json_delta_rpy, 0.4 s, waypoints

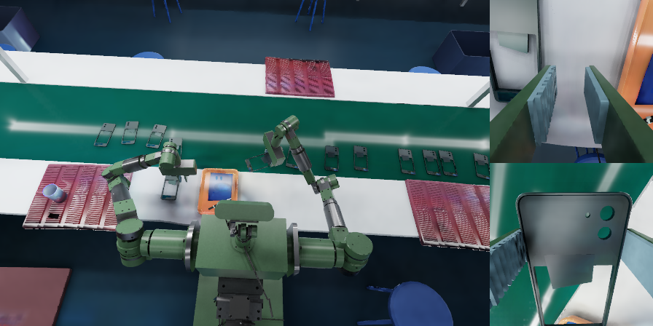R 519 -118 76, 12 5 -99, -91 -40 -13, 74. L 363 303 92, 0 -1 -100, 8 -100 1, 23. Camera -193 2 1247, 50 1 -87, 5 -100 2

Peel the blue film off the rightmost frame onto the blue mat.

{"right": {"position": {"x": -49.7, "y": 2.9, "z": -14.4}, "rotation": {"roll": -0.2, "pitch": 2.8, "yaw": -7.3}, "grip": 0.68}, "left": {"position": {"x": 0.0, "y": -0.2, "z": 0.1}}}
